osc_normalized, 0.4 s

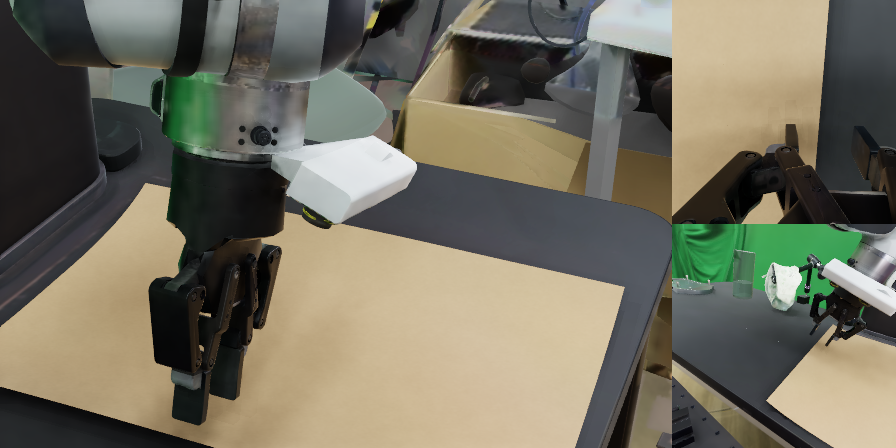R 459 -153 50, -3 30 -95, -11 95 30, 40. Camera 113 302 510, 42 -76 -51, -88 -48 0

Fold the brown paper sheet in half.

[0.000, 0.001, -0.036, 0.000, 0.000, 0.000, 0.04]
